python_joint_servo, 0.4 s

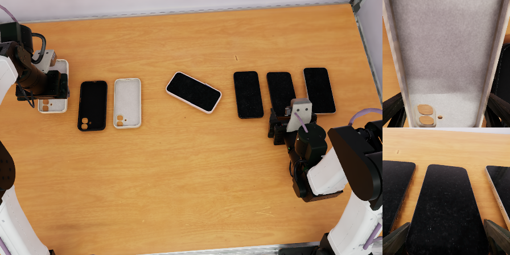R joints 7 116 18 74 7 -1, 378 -284 22, 92 -3 -40, 0 -100 7, 72. L joints 6 129 102 -54 1 7, 469 348 49, 17 1 -99, -3 -100 -1, 75. Camera 58 -6 816, 35 -2 -94, -7 -100 -1
right.servo_j([0.118, 2.019, 0.306, 1.297, 0.127, -0.022])
right.gripper.move(0.072)
left.servo_j([0.105, 2.245, 1.789, -0.941, 0.020, 0.122])
left.gripper.move(0.075)

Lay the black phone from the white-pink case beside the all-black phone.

right.servo_j([0.102, 2.137, 0.315, 1.459, 0.118, 0.005])
right.gripper.move(0.060)
left.servo_j([0.107, 2.280, 1.774, -1.005, 0.013, 0.116])
left.gripper.move(0.060)
